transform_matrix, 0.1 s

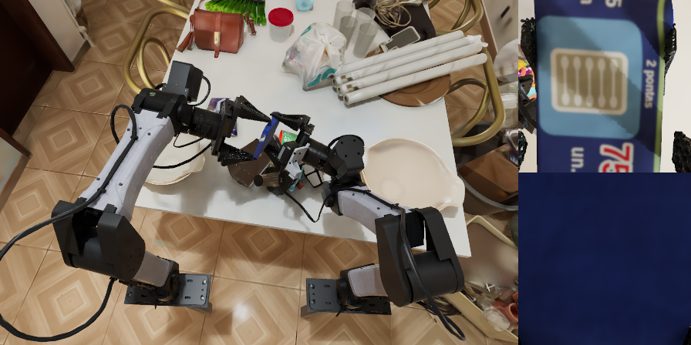R 326 -11 266, 43 90 10, 47 -32 83, 78. L 279 15 304, -3 -94 -35, 47 -32 82, 94. Camera -91 6 858, 46 0 -89, 4 -100 1
right matrix: -0.775 0.466 0.428 0.326 0.305 -0.317 0.898 -0.011 0.554 0.826 0.104 0.266; gripper: 0.078
left matrix: 0.881 0.472 -0.028 0.279 0.142 -0.321 -0.936 0.015 -0.451 0.821 -0.350 0.304; gripper: 0.094

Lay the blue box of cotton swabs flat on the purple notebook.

right matrix: -0.771 0.470 0.430 0.327 0.307 -0.316 0.897 -0.011 0.557 0.824 0.100 0.265; gripper: 0.075
left matrix: 0.882 0.472 -0.007 0.283 0.169 -0.329 -0.929 0.006 -0.441 0.818 -0.370 0.298
